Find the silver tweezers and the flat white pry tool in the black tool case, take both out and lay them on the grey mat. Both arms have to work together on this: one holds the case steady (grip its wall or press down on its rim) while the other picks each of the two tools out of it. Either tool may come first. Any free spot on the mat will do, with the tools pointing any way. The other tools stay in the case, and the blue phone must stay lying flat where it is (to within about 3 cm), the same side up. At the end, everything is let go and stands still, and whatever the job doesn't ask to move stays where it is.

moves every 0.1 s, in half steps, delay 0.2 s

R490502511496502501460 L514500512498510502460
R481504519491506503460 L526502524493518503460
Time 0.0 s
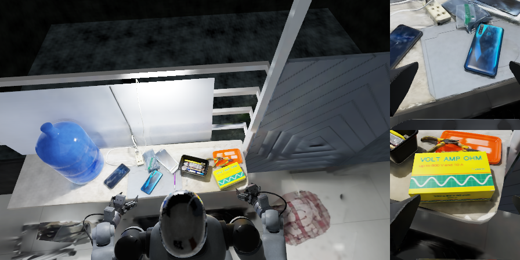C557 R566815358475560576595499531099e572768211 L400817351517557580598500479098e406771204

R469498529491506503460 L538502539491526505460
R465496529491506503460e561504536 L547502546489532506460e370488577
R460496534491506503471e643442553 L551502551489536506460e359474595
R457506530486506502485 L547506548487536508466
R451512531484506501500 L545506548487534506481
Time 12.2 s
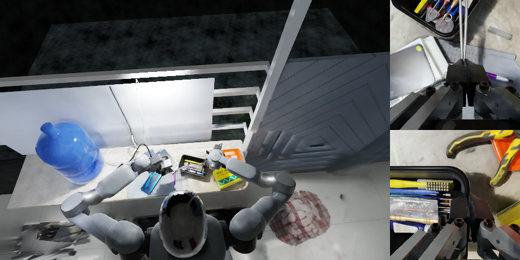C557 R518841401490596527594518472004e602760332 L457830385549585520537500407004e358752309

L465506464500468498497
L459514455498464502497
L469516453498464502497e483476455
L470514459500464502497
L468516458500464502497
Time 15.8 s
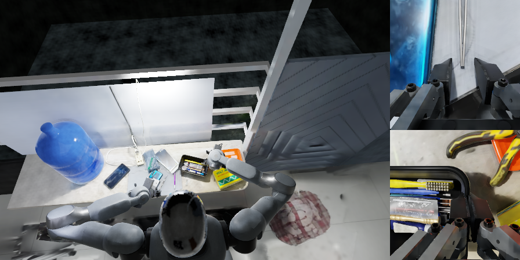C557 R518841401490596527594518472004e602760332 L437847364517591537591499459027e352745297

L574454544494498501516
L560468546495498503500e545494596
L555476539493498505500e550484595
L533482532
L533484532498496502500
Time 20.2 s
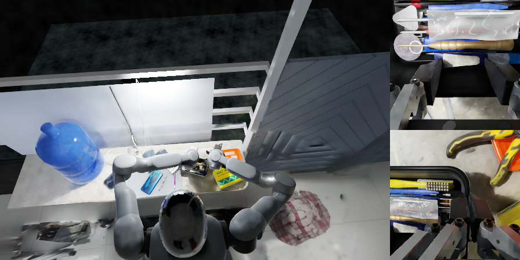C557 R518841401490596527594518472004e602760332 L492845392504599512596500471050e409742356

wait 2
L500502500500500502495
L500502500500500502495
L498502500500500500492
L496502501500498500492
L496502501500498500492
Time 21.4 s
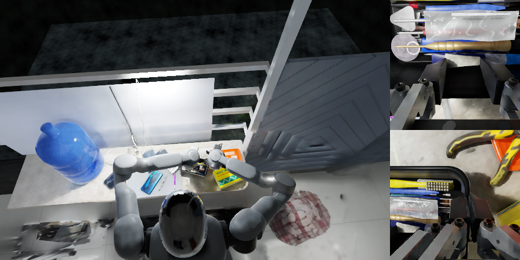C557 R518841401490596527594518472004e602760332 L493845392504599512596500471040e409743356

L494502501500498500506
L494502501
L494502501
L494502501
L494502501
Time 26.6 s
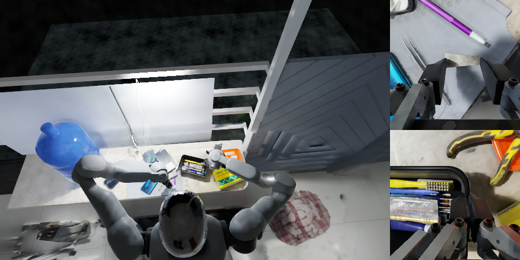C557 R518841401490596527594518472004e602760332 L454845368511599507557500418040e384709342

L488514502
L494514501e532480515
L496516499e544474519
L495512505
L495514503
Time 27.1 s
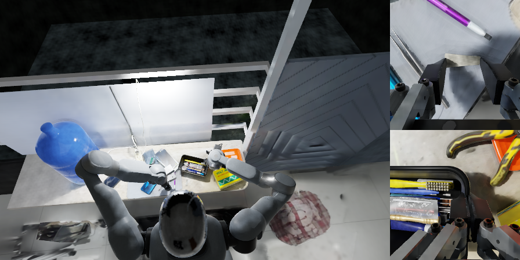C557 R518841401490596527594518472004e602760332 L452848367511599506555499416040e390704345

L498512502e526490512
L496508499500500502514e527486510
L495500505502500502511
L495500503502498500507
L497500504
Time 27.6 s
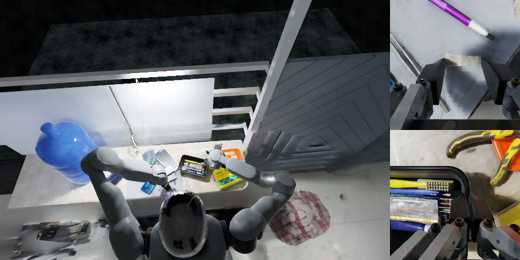C557 R518841401490596527594518472004e602760332 L452850367510599506555500416049e395702347

hold
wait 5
R502500500500500500525 L498488500
R502500500500500500525 L498476500
R500498502500500500519 L497460495
R499492508502500500506 L493448491e509442479
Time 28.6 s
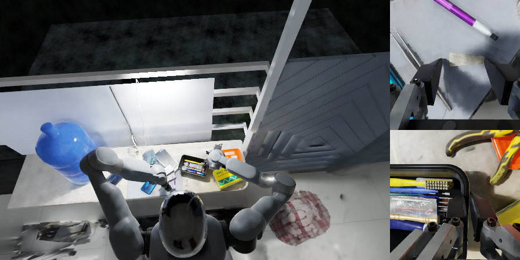C557 R518842399490596526595517472023e602760332 L451847368510599508556501417050e395698345

R502472502 L485438490e507428469
R505454495e514470502 L476432488
R519434481e530456491 L470432485
R533428469 L468432485
R540438466 L472442485e508434453
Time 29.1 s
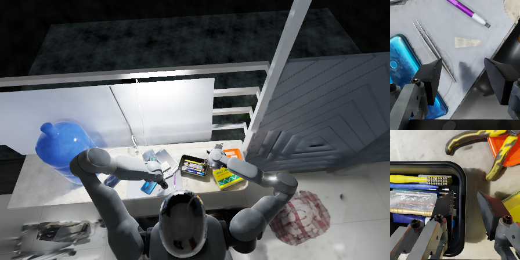C557 R521834398490596526595517472028e605756331 L446832366510599508556500417050e393685337

R540448466 L478454486e522438461
R524470479 L487476492
R505488495 L497494495
R496496499 L501500494
L501500494
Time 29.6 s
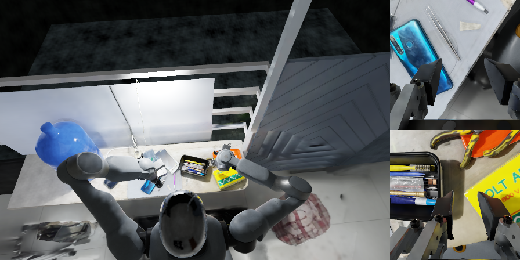C557 R528824391490596526595517472028e613749324 L442822365510599508556501417050e393674329

L503500496
hold
hold
hold
hold
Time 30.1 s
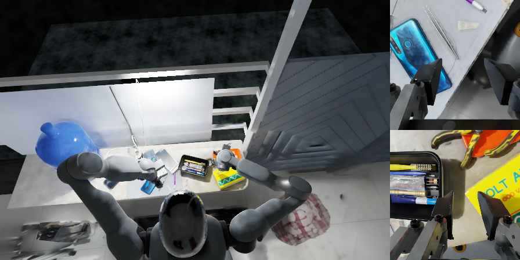C557 R528824391490596526595517472028e613749324 L442822364510599507556500417050e393674329

hold
hold
hold
hold
hold
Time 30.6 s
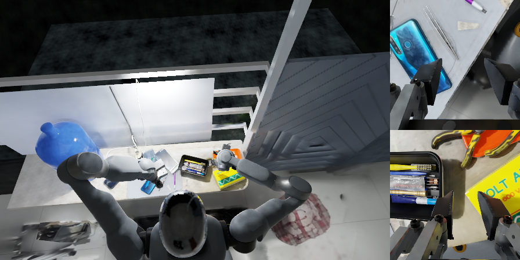C557 R528824391490596527595517472028e613749324 L442822364510599507555500417050e393674329

hold
hold
hold
hold
hold
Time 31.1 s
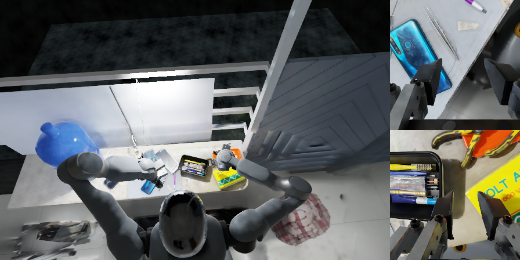C557 R528824391490596527595517473028e613749324 L442822364510599507555500417050e393674329

done
